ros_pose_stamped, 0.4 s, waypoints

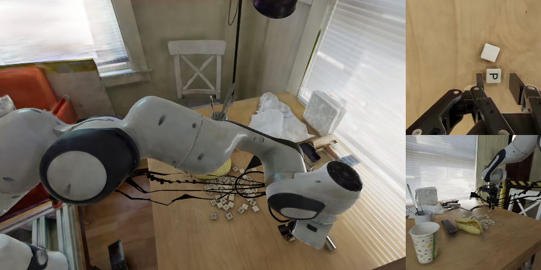R 698 -284 28, 0 0 -100, 95 -31 0, 38. Camera 356 -335 705, 35 62 -71, 86 -51 -3
pose: {position: {x: 0.6977, y: -0.2836, z: 0.0279}, orientation: {x: -0.808, y: -0.589, z: -0.003, w: 0.001}}
gripper: {position: 0.0376}

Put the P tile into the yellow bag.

pose: {position: {x: 0.6970, y: -0.2810, z: 0.0140}, orientation: {x: -0.807, y: -0.591, z: -0.002, w: -0.001}}
gripper: {position: 0.0373}
